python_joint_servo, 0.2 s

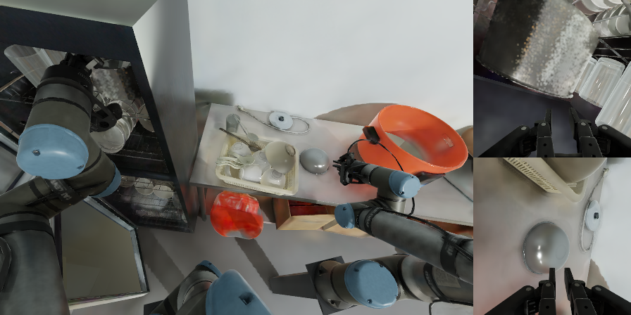R joints -94 -84 -151 9 89 -91, 431 -464 160, 71 -3 -71, 71 -4 71, 16. L joints -56 -81 -117 16 64 -203, 593 397 573, 99 14 -5, -15 90 -41, 27. Camera 88 148 838, 53 -20 -82, -20 -97 10
right.servo_j([-1.634, -1.467, -2.631, 0.156, 1.555, -1.583])
right.gripper.move(0.016)
left.servo_j([-0.986, -1.406, -2.042, 0.280, 1.118, -3.551])
left.gripper.move(0.027)

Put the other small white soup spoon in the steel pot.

left.servo_j([-0.929, -1.377, -2.019, 0.115, 1.057, -3.632])
